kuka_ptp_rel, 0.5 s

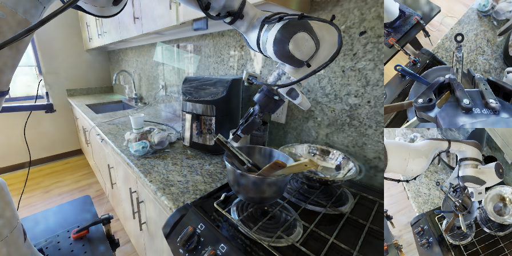R joints -9 33 -10 -82 23 85 29, 577 -76 207, -37 44 -82, 79 61 -2, 34. Camera 134 -414 420, 59 74 -33, 78 -62 -1

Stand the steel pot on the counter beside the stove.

PTP_REL {A1 7.81, A2 0.36, A3 -2.50, A4 1.01, A5 -11.00, A6 9.31, A7 5.43}
GRIP(34.1)
